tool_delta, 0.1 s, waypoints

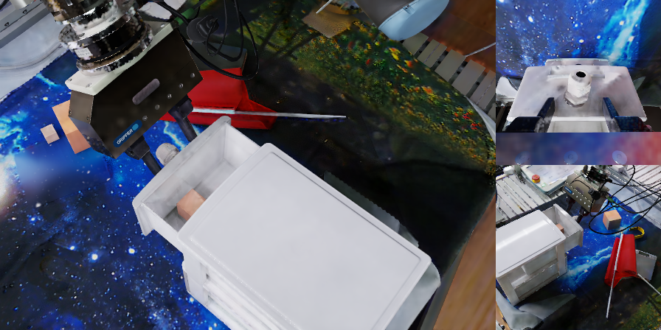R -72 572 341, 40 85 -33, 64 0 77, 55. Camera 754, 3 87 49, 100 -4 0

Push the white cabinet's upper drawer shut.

R483502510500500500501
